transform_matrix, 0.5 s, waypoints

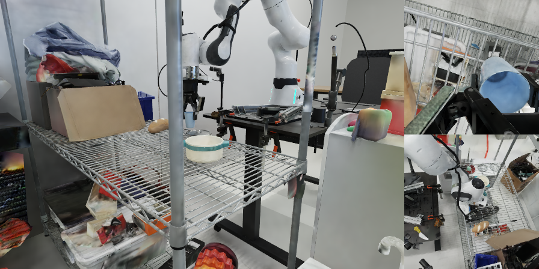R 577 -85 75, 0 1 -100, -34 94 1, 48. Camera 1252 810 293, -62 -74 -25, -77 64 0
matrix: -0.939 -0.344 -0.003 0.577 -0.344 0.939 0.006 -0.085 0.001 0.007 -1.000 0.075; gripper: 0.048

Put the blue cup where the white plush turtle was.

matrix: -0.938 -0.346 0.000 0.580 -0.346 0.938 0.005 -0.076 -0.002 0.005 -1.000 0.097; gripper: 0.008
